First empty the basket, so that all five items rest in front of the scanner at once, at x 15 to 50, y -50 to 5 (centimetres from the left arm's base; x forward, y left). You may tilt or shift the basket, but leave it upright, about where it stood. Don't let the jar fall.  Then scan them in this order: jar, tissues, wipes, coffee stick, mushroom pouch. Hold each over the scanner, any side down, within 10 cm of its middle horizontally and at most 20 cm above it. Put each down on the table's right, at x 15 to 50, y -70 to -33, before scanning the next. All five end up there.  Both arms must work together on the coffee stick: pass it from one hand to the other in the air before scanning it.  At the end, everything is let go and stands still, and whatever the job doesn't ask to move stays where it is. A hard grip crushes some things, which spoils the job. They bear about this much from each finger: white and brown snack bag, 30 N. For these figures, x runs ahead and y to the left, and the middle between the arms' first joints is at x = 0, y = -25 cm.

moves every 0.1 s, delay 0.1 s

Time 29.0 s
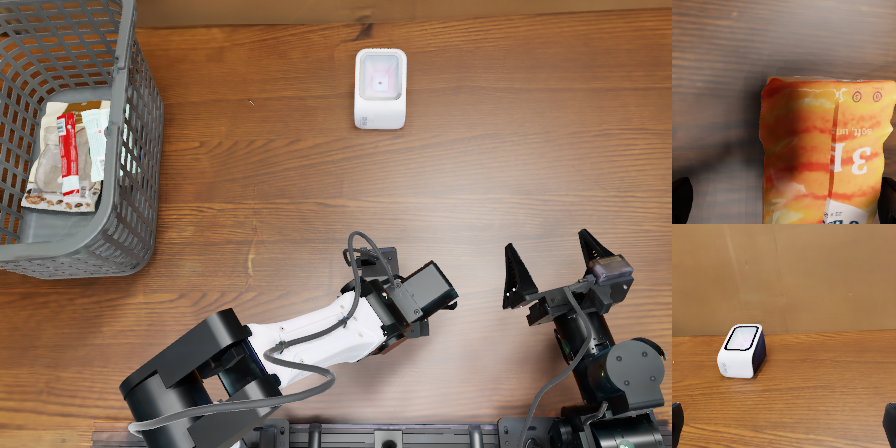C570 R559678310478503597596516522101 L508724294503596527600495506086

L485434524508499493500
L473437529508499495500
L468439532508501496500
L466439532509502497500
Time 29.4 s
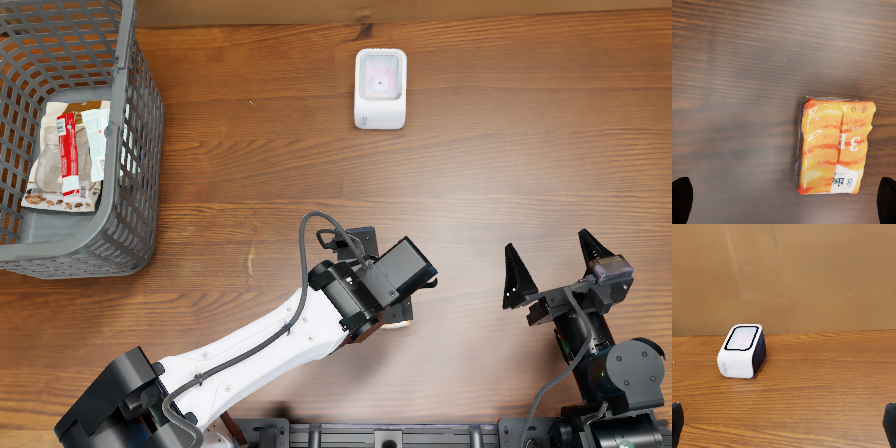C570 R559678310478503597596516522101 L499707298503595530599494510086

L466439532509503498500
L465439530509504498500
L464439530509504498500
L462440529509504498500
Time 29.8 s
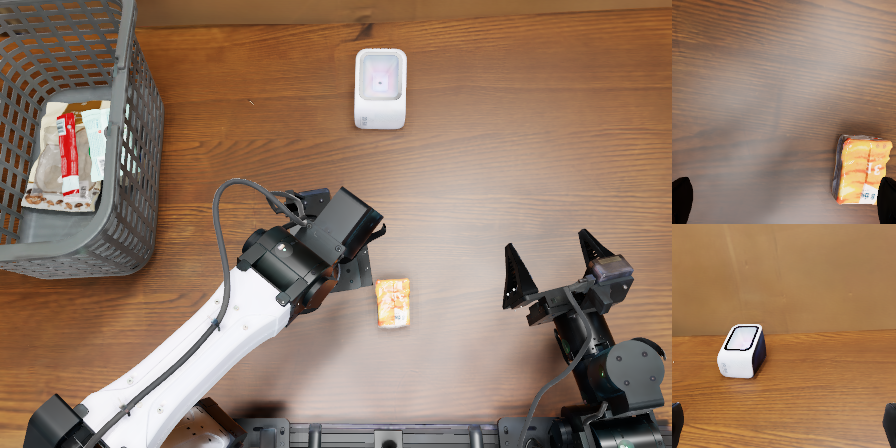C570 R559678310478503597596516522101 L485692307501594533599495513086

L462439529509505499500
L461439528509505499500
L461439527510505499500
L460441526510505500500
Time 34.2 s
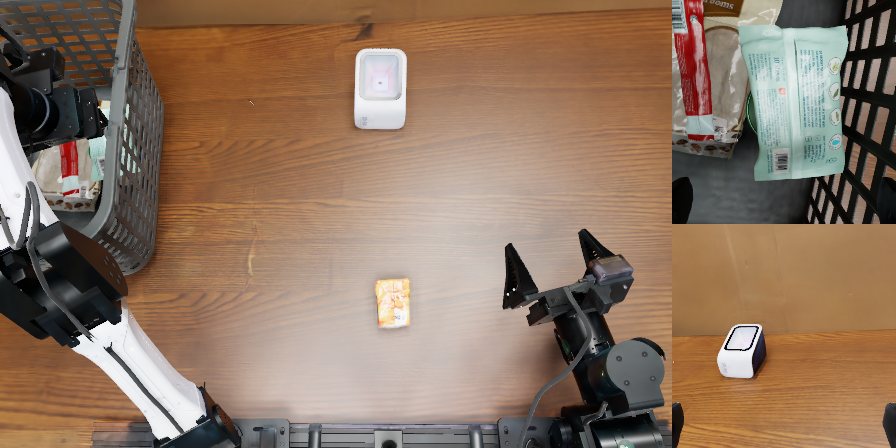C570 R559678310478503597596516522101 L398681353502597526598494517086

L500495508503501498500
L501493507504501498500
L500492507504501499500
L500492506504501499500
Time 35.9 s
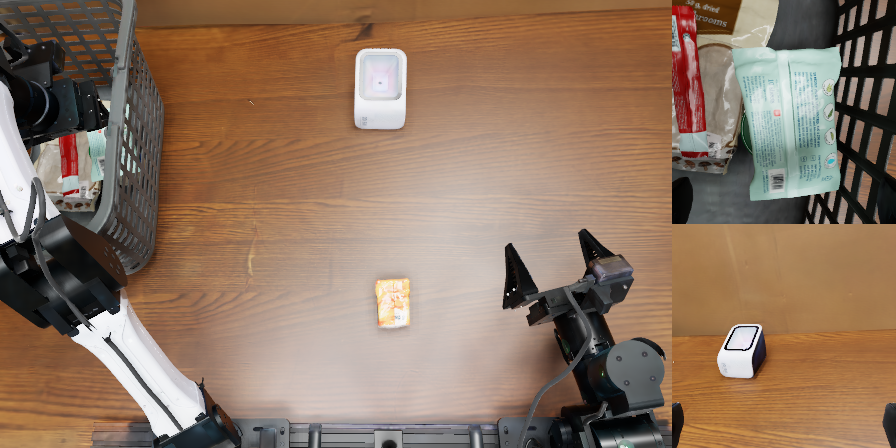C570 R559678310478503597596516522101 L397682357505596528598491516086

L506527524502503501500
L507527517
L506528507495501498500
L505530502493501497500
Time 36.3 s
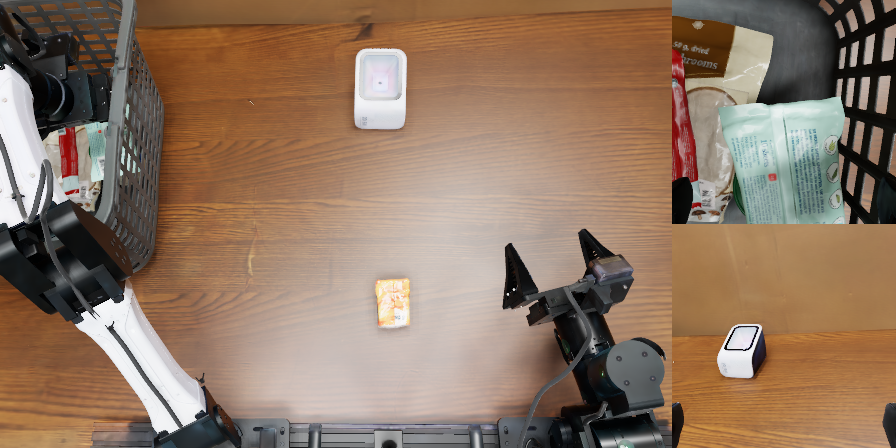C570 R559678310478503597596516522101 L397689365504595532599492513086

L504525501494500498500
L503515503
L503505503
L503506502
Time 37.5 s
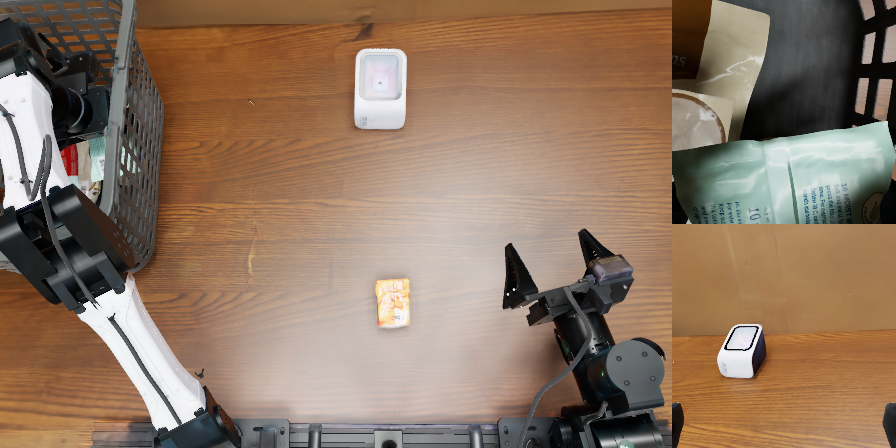C570 R559678310478503597596516522101 L398702366506596526599490513086

L504500498
L503498498
L501495499
L500493499
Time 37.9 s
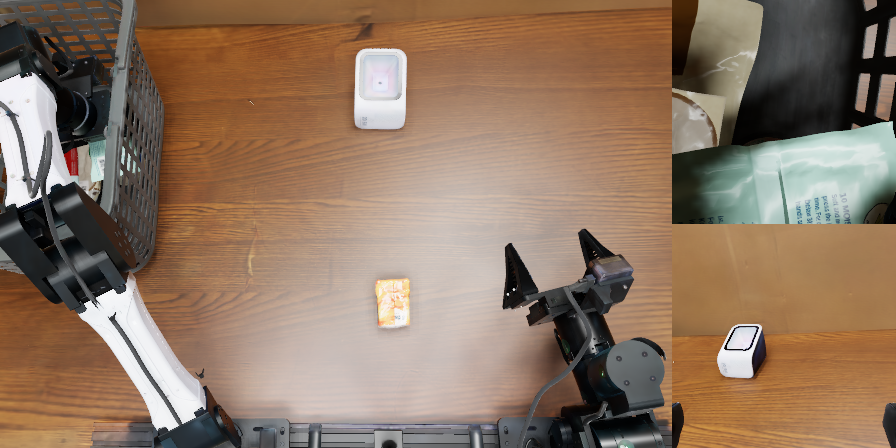C570 R559678310478503597596516522101 L399704366507597525599490512086

L500491500
L500491500
L501493501
L501496500
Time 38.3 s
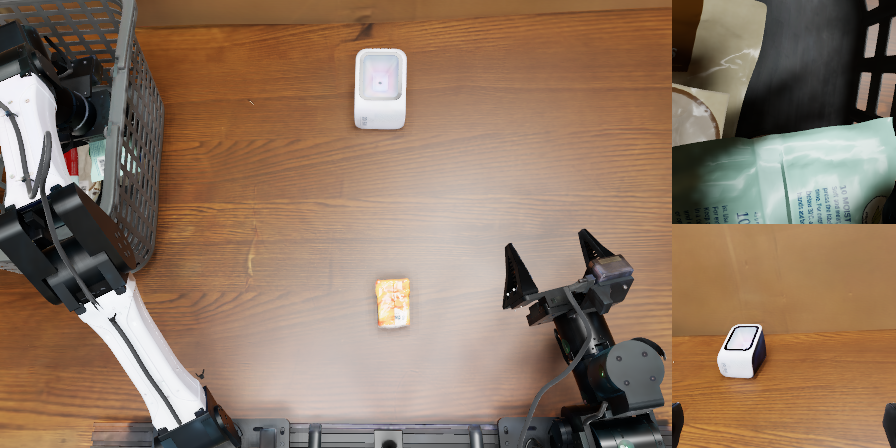C570 R559678310478503597596516522101 L399703366506597525599491513086

hold
hold
hold
L500501500499501499494
L500501500500501499494
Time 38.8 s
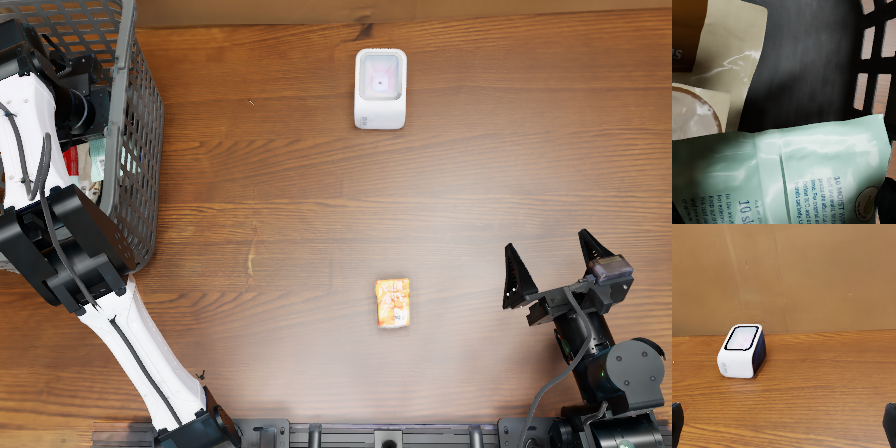C570 R559678310478503597596516522101 L399702365505597525599491513085

L500500501500501499489
L499500502501500500489
L499500503501500500489
L499500502500500500489
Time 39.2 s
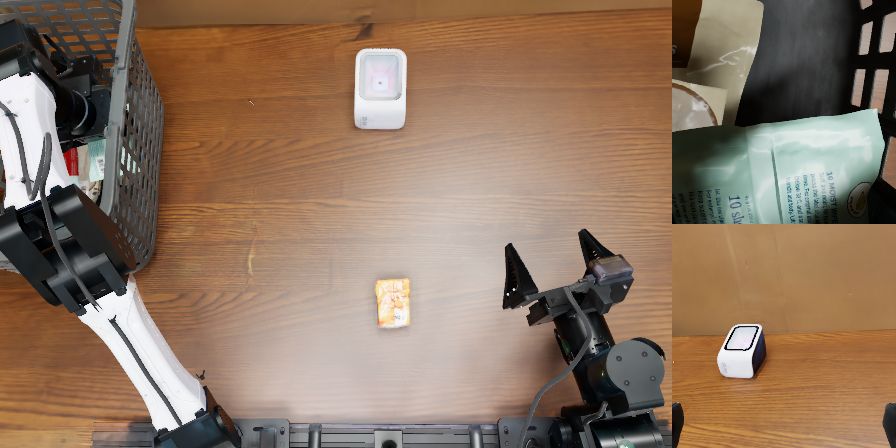C570 R559678310478503597596516522101 L399702365506597525599491513071

L499500502500500500489
L499501502500500500489
L499503501500500499494
L500504500499500499494
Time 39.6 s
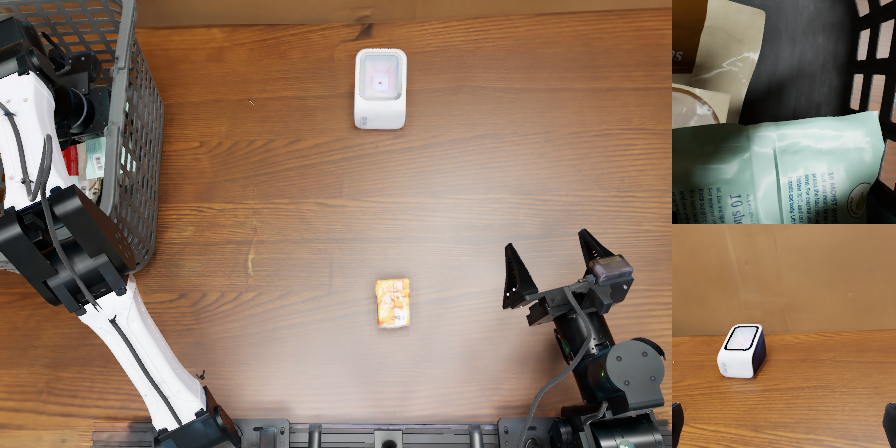C570 R559678310478503597596516522101 L399701366506596526599491513068

L498493500500500500494
L496483500500500500504
L494470499505500503500
L492463498510500505500
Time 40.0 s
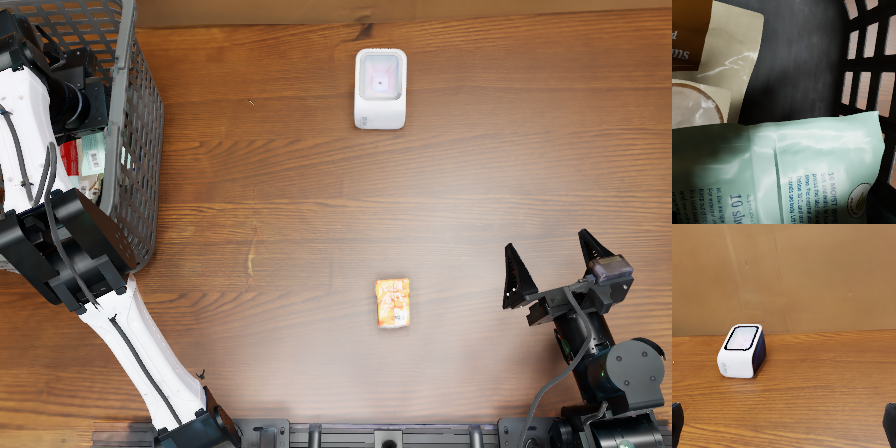C570 R559678310478503597596516522101 L399697366505596526599491513068

L493450487508500507500
L496430477507500508500
L493419473510499511500
L488414475515498516500
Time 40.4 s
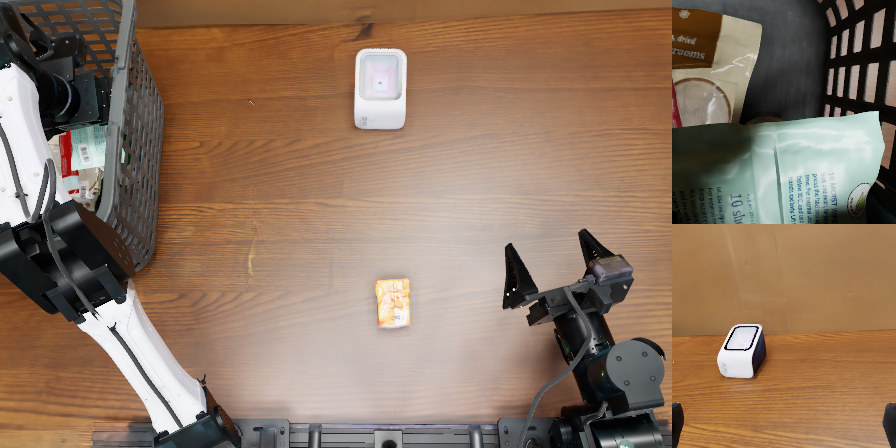C570 R559678310478503597596516522101 L400685363503595531599493512068

L487415471516498517500
L489421467515498517500
L501434468512498514500
L513443470509499512500
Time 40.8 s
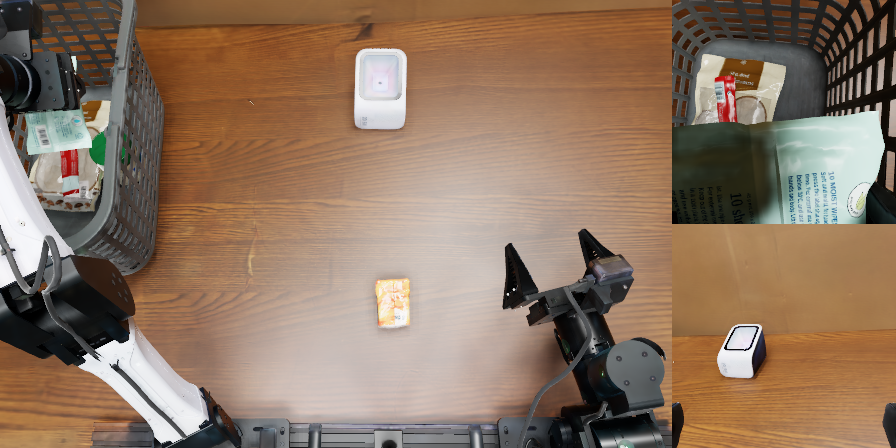C570 R559678310478503597596516522101 L399657357489586550599506512068

L526463478505500507500
L535480485502501503500
L542493489499501499500
L528500491
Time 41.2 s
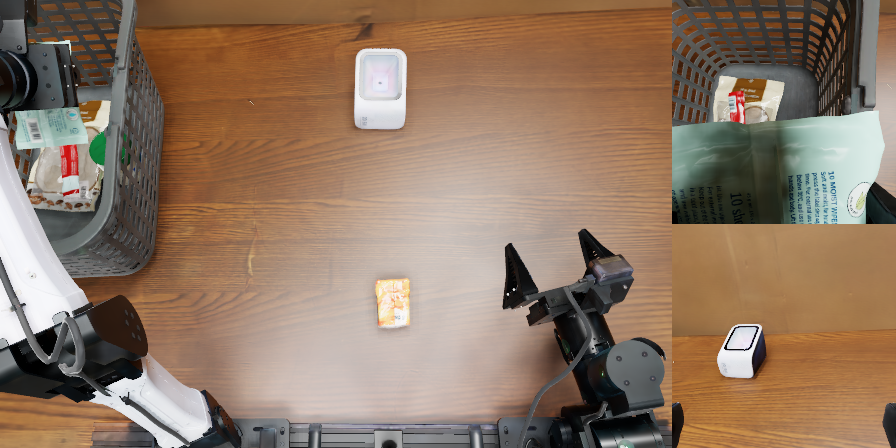C570 R559678310478503597596516522101 L408643352485580557599511509067

L527503492497498498500
L529504492497498498500
L538505492497499497500
L529503492498499497500
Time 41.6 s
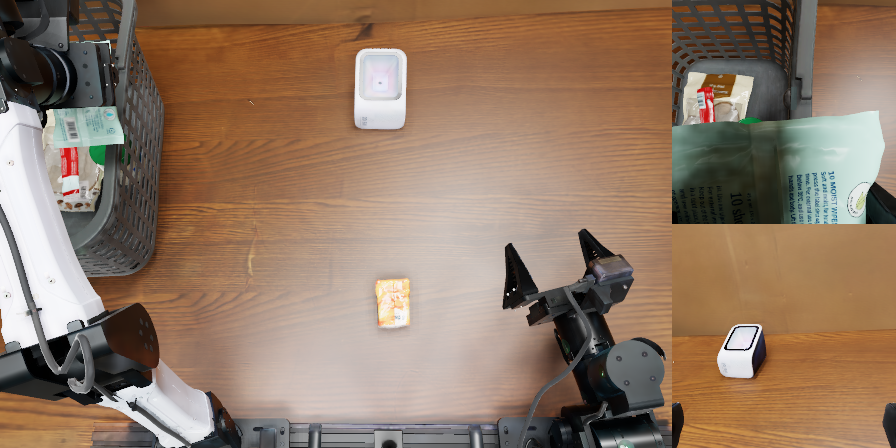C570 R559678310478503597596516522101 L419644352490582556599508506067

L527506492498498497500
L529510492498498497500
L537513494497499497500
L526509495498498498500
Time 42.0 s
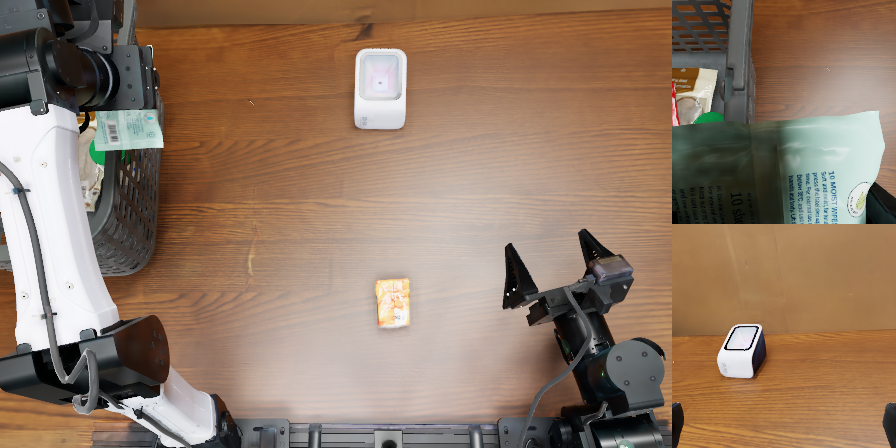C570 R559678310478503597596516522101 L431647352495584553600504502067

L523512495498497499500
L523516496498496499500
L530521495497497499500
L522516495498497500500
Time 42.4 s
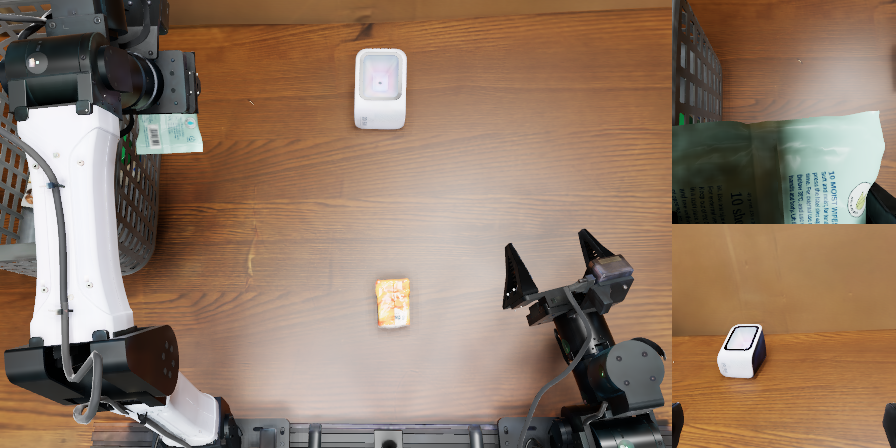C570 R559678310478503597596516522101 L443652352500586551600501500067

L518518495498496500500
L518521495498496501500
L523527495497497500500
L517521495497497501500
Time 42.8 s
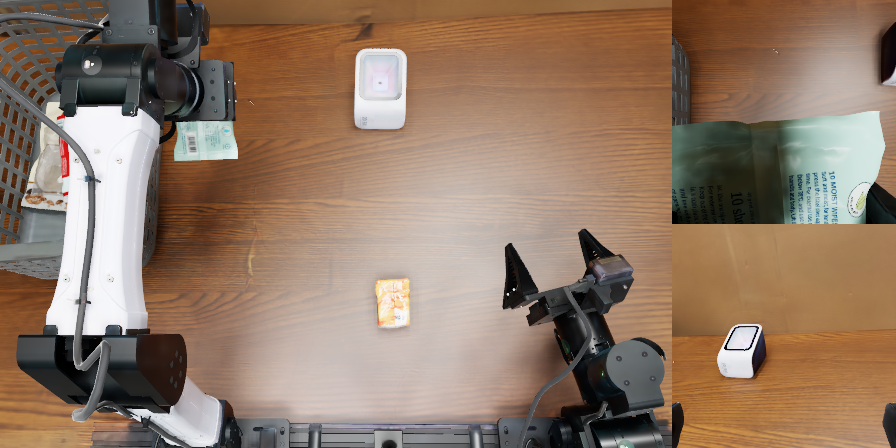C570 R559678310478503597596516522101 L452659353502588548600499498067

L515521495497496501500
L517525497497496501500
L522533497496497501500
L516528496496497501500
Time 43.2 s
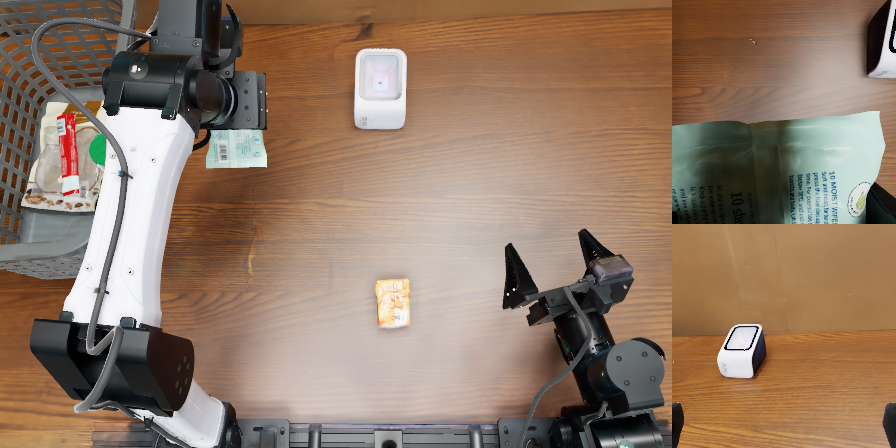C570 R559678310478503597596516522101 L461666353504589546600497497067

L515530497495497501500
L517535499494497501500
L523542500493497501500
L517539498493497502500
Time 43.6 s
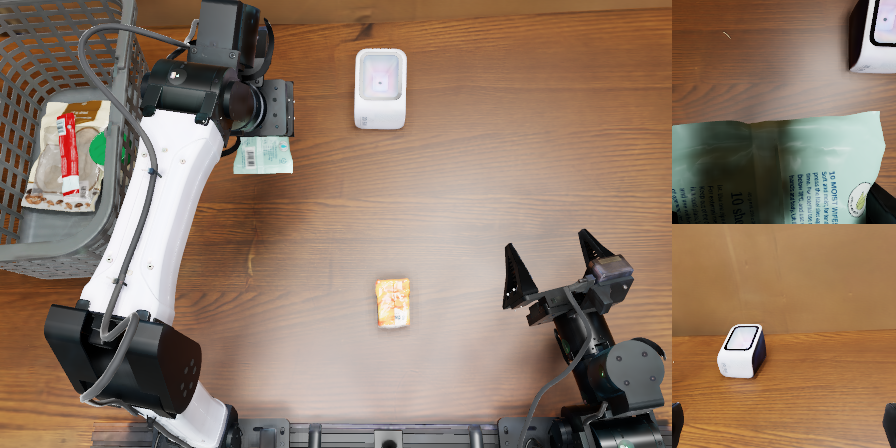C570 R559678310478503597596516522101 L469672353506589544600495496067

L516540498493497502500
L517539499494497502500
L522544499493497502500
L515540497493497503500
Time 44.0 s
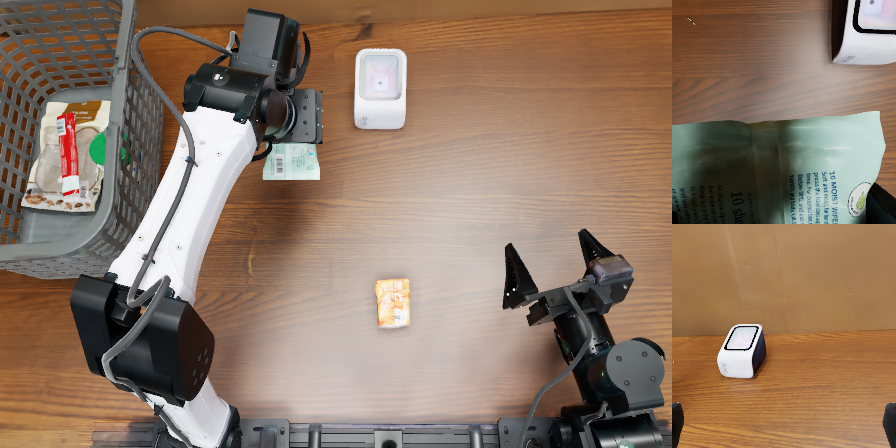C570 R559678310478503597596516522101 L478680354508591541600494495067

L515539497493497503500
L517539498494497502500
L522543499494498502500
L515538497494498502500
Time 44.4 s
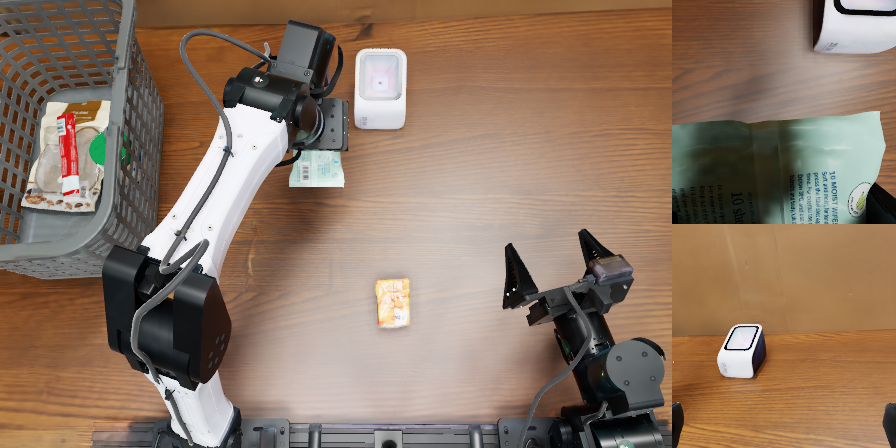C570 R559678310478503597596516522101 L486689354509593537600492495067

L515539496493498502500
L517539497494498502500
L524544498494498501500
L519536497495498502500
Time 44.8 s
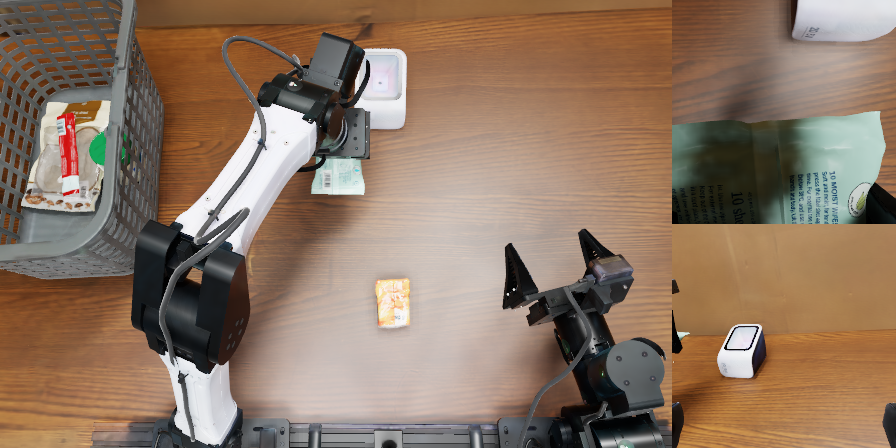C570 R559678310478503597596516522101 L493699354510594532599492494067

L517534498495498501500
L519533502496498500500
L523537504496498500500
L518529502497498500500
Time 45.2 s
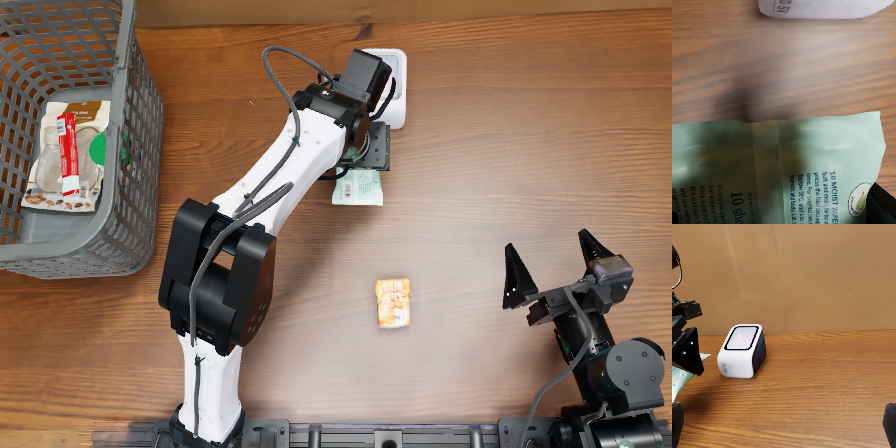C570 R559678310478503597596516522101 L500709354509596527600492494067

L513527501
L509524504
L506527502499498500500
L503531497497499502500
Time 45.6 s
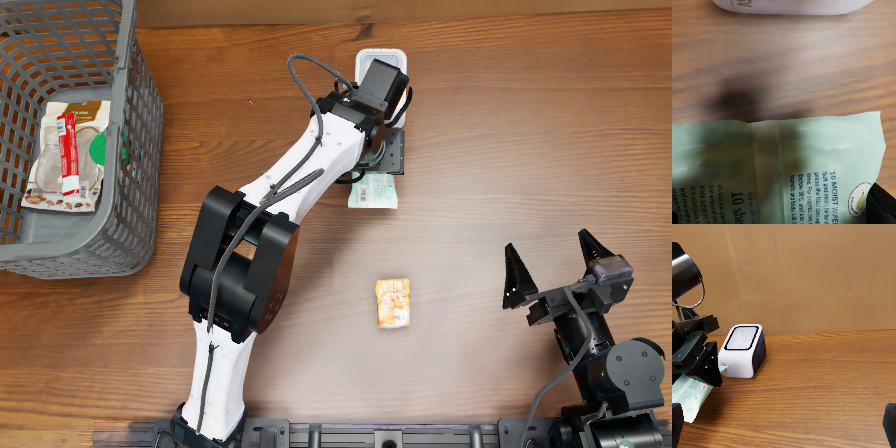C570 R559678310478503597596516522101 L506716355511596527599491494067

L501526496497499502500
L500523496497499502500
L498521495498499502500
L498522495
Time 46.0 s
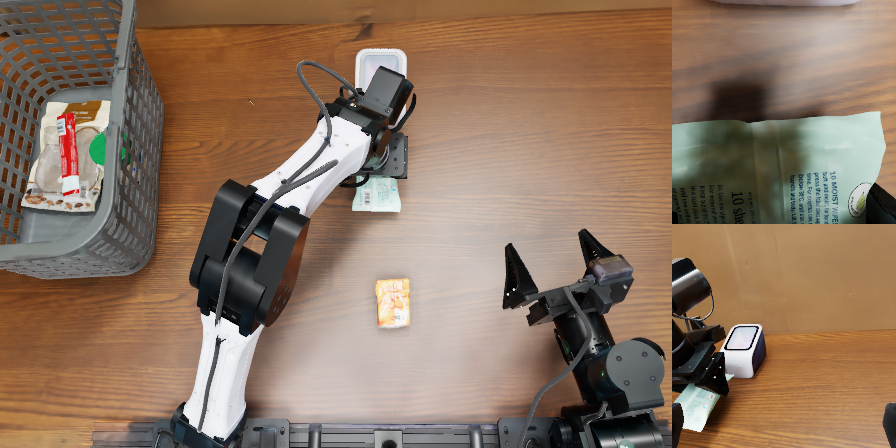C570 R559678310478503597596516522101 L507721356511596526599491494067

L497522494497499502500
L495526491496499502500
L494528490496499503500
L494525490496498503500
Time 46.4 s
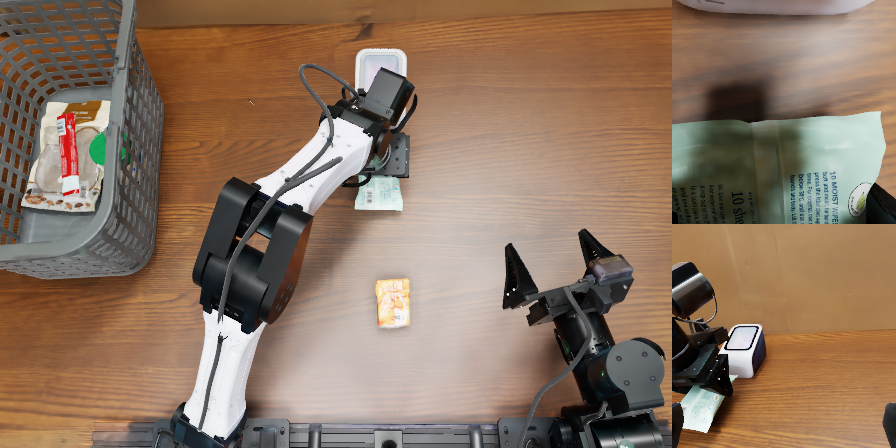C570 R559678310478503597596516522101 L508723357512595527599490494067

L493522490496498503500
L494520491496499503500
L494518491496499503500
L494518491497499503500
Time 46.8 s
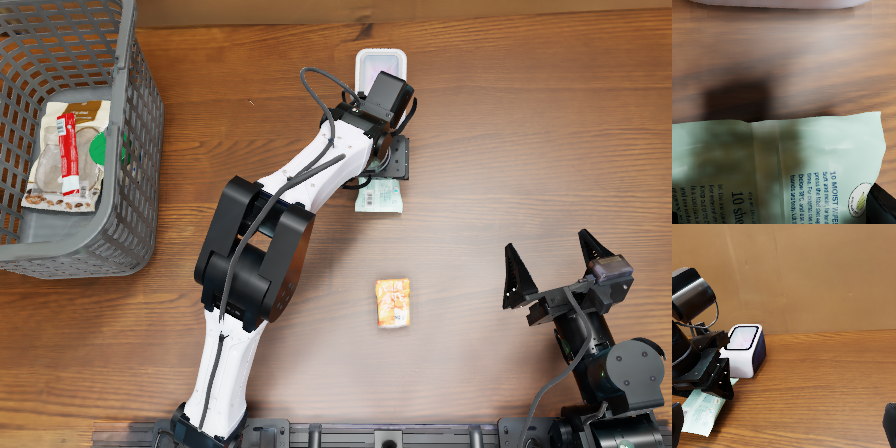C570 R559678310478503597596516522101 L508724357512596527599490494067

L494516491497499503500
L494516491497499503500
L495514492497499502500
L496509495
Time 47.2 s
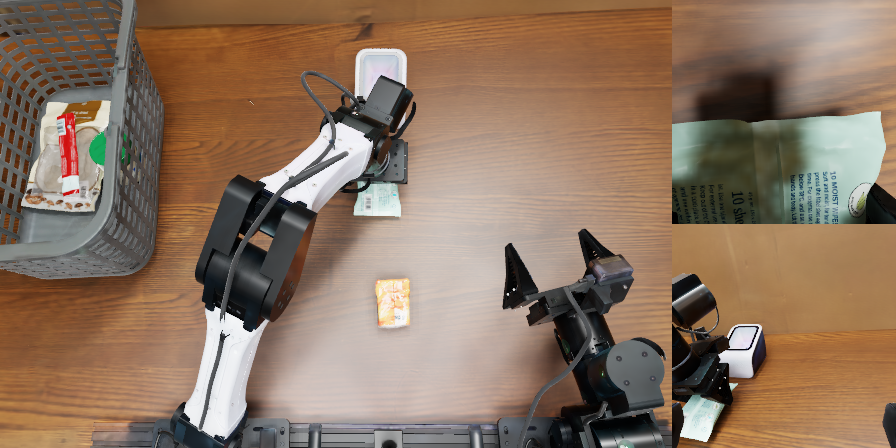C570 R559678310478503597596516522101 L507727355511596525599491494067

L498504498
L498503498
L498503498
L498503498499499501536
L498503498499500501536
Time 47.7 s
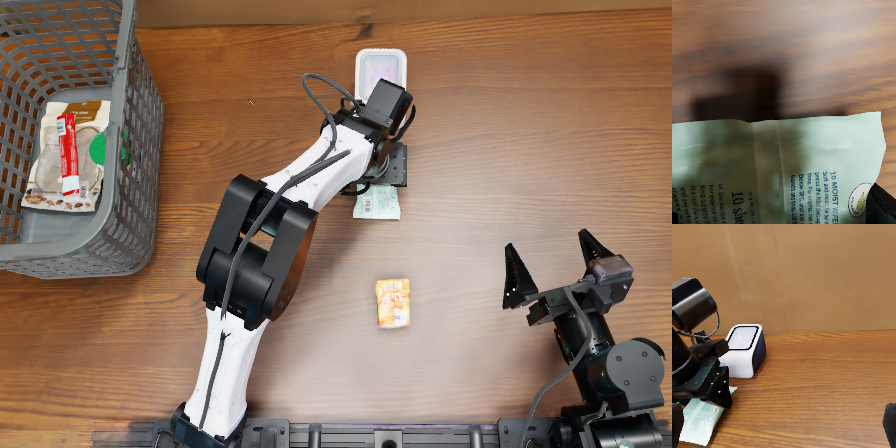C570 R559678310478503597596516522101 L507728355510596525599491495074

L497504497499500501519
L495505498
L495505498
L495505497
L494494496
L493483495
L488467494
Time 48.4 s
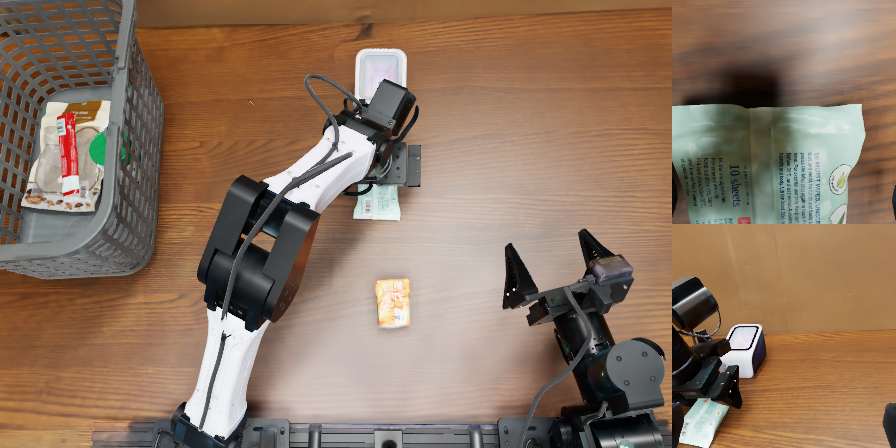C570 R559678310478503597596516522101 L508727354510596525599491494101

L485450496501500501500
L476433503507502500500
L466418511513504500500
L470432513512504499500
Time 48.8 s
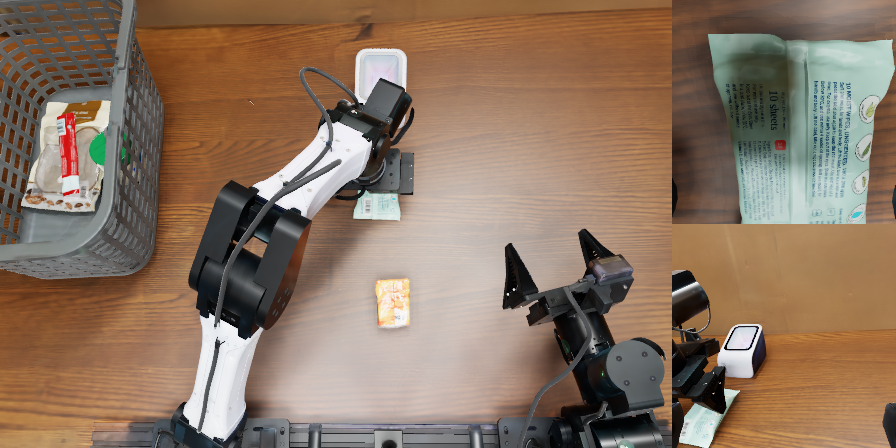C570 R559678310478503597596516522101 L503721349506598518600495494101

L462439509511505502500
L456445503509507505500
L446438501510508507500
L443428505513508506500
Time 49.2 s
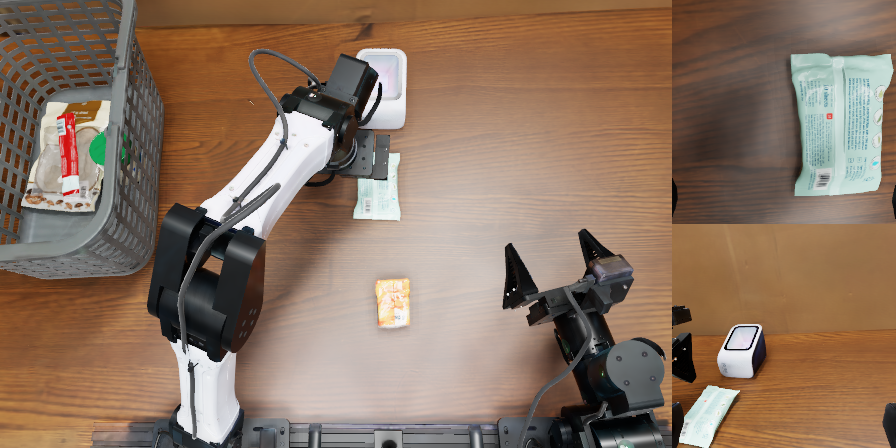C570 R559678310478503597596516522101 L492706350506597524599496491101

L460442505511507505500
L460445503510507505500
L456444502510508506500
L447430505513508506500
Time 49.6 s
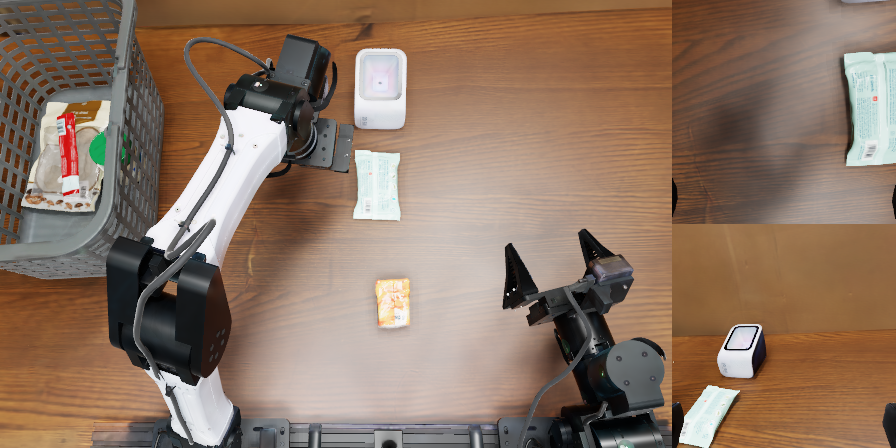C570 R559678310478503597596516522101 L478694349503596527599501485101

L462434508514507504500
L463431509516508504500
L458432504514509505500
L448427502513509506500
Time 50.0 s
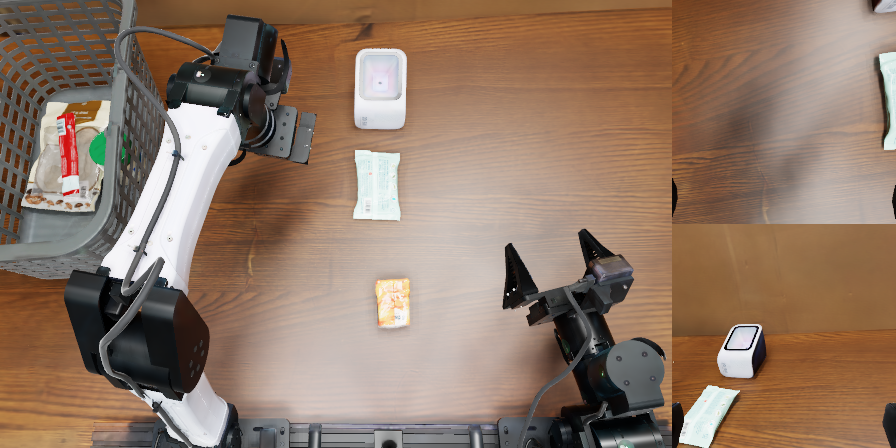C570 R559678310478503597596516522101 L465682349500595532598506481101

L462436504514507504500
L464435503515509505500
L459435499513510505500
L454436499513511506500
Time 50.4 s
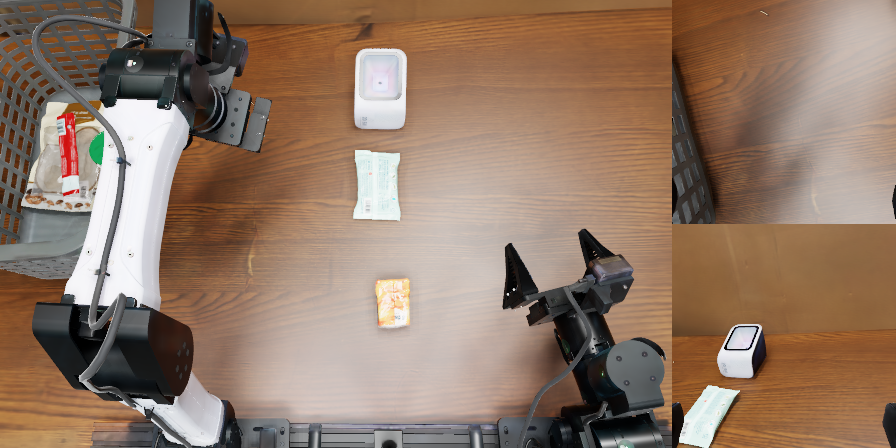C570 R559678310478503597596516522101 L451669350497593537597512477101

L454442500513511506500
L461451497511512507500
L473460498510511505500
L472466498509512506500
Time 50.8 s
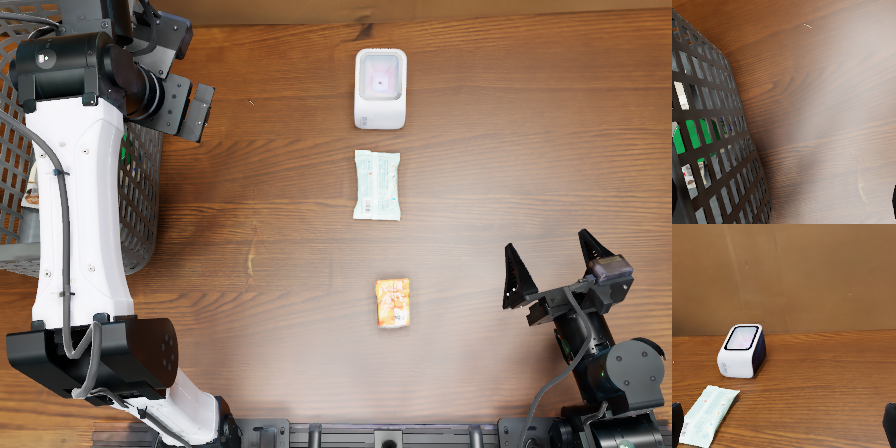C570 R559678310478503597596516522101 L436658350495590544594519473101

L468470497509513506500
L460469497509513507500
L469473498508511506500
L470475500508513507500
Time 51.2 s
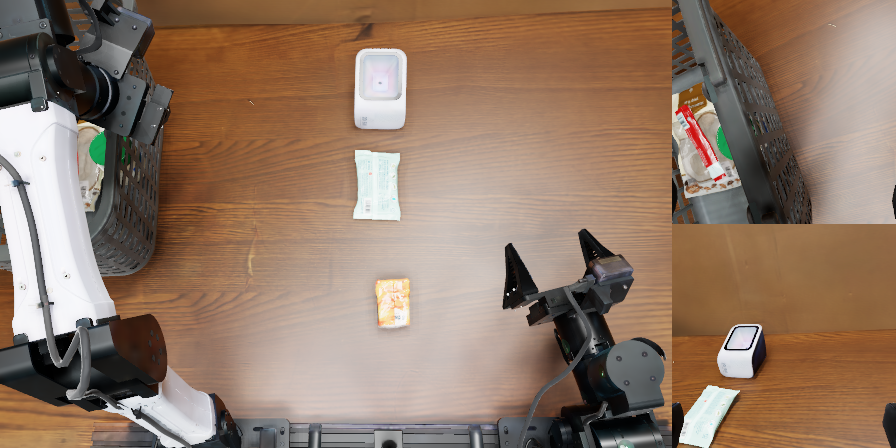C570 R559678310478503597596516522101 L425653349494587548591524467101

L468481500508514507500
L459482499508515508500
L469482500508513507500
L471487503507515507500
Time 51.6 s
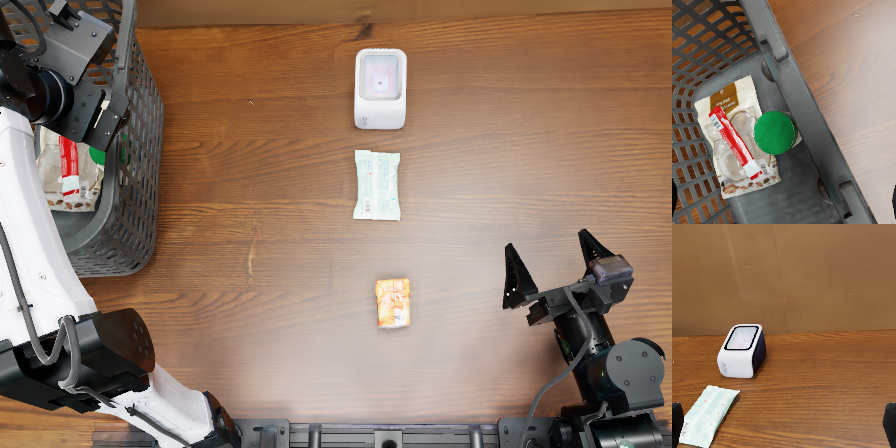C570 R559678310478503597596516522101 L413652348494585552587530460101

L469491505507517506500
L461494505507518506500
L471493504507515505500
L482501505505515503500
